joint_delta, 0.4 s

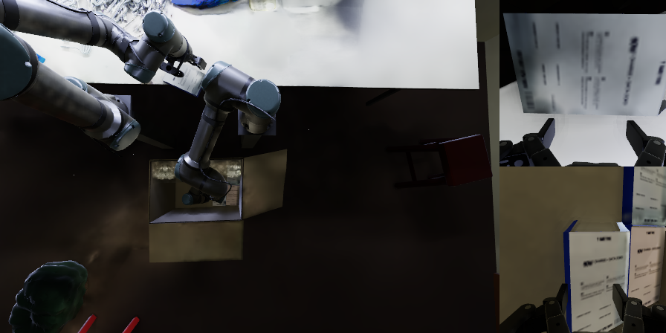R joints 61 -216 -41 -27 116 151, -406 -59 35, -1 -50 -87, -4 -86 50, 59. L joints -128 -94 -147 -16 92 166, 219 -27 768, 19 -8 -98, 41 91 0, 88. Camera -246 -202 1634, 4 -7 -100, -1 -100 7

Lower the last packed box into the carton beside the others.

R507503489513502507501 L514518567352484512501
